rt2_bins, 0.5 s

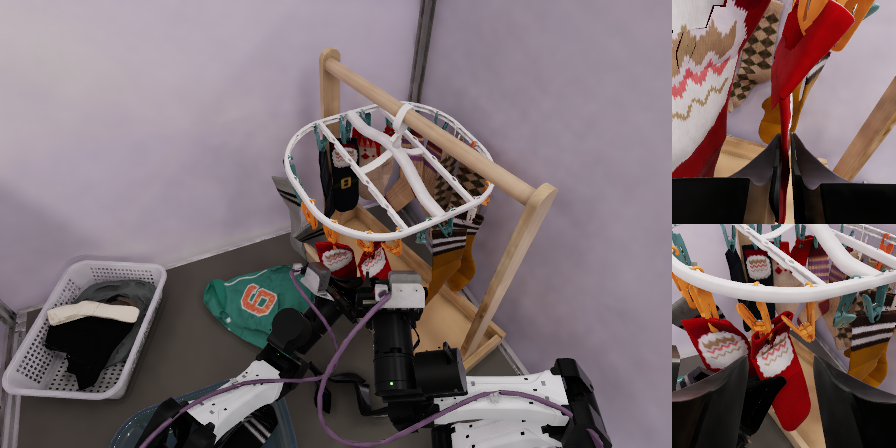R 236 -243 416, 91 -37 16, -38 -93 0, 50. L 313 -260 293, 34 -88 33, -92 -23 32, 5. Camera -121 -16 1013, 62 -24 -74, -38 -93 -1

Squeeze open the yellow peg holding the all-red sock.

0 128 128 128 128 128 128 107 122 118 128 125 133 122 255
